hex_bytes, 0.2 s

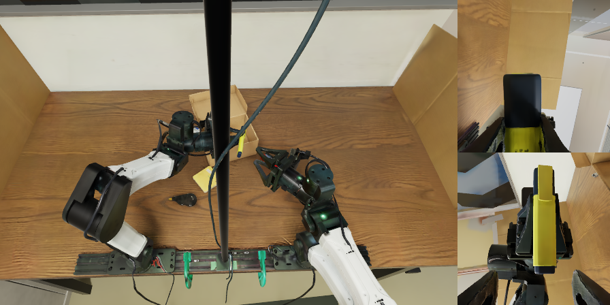R 90 645 414, -73 4 68, -6 99 -12, 52. L 37 663 498, 95 14 27, 11 -99 11, 24. Camera 907, 1 83 55, 100 -1 0

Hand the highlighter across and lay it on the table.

8008008008008008006DC7DD81782C7E97EF7DECCC
